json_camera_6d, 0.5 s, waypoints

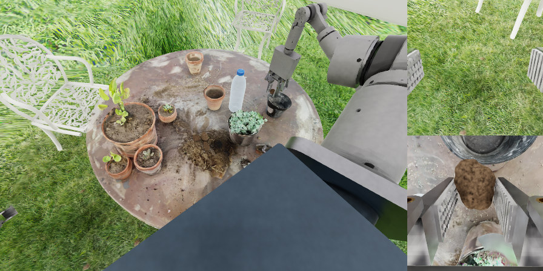R 316 -202 889, -1 58 82, 58 67 -46, 31. L -730 283 686, -46 -9 88, 80 -48 36, 81. Base. Head -36 54. Camera 777, 1 -57 -82
{"right": {"position": [0.316, -0.202, 0.889], "rotation": [0.812, -0.475, 0.340, 0.584, 0.666, -0.464], "gripper": 0.031}, "left": {"position": [-0.730, 0.283, 0.686], "rotation": [-0.395, -0.871, -0.292, 0.797, -0.483, 0.364], "gripper": 0.081}, "base": [0.000, 0.000, 0.000], "head": [-0.620, 0.949]}

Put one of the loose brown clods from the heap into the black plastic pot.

{"right": {"position": [0.359, -0.218, 0.916], "rotation": [0.811, -0.474, 0.342, 0.584, 0.667, -0.462], "gripper": 0.029}, "left": {"position": [-0.730, 0.283, 0.687], "rotation": [-0.394, -0.871, -0.292, 0.797, -0.483, 0.363], "gripper": 0.081}, "base": [0.000, 0.000, 0.000], "head": [-0.619, 0.948]}
